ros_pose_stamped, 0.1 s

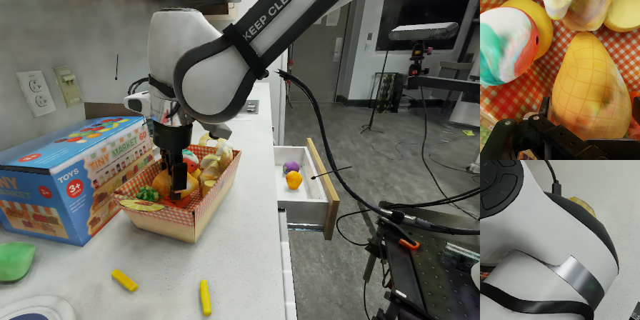R 696 97 250, 20 1 -98, -74 66 -15, 84. Camera 375 451 546, 34 -82 -46, -93 -38 -2
pose: {position: {x: 0.6960, y: 0.0965, z: 0.2500}, orientation: {x: -0.413, y: 0.905, z: -0.040, w: 0.094}}
gripper: {position: 0.0840}

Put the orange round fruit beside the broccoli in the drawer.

pose: {position: {x: 0.6972, y: 0.0961, z: 0.2519}, orientation: {x: -0.411, y: 0.906, z: -0.042, w: 0.097}}
gripper: {position: 0.0838}
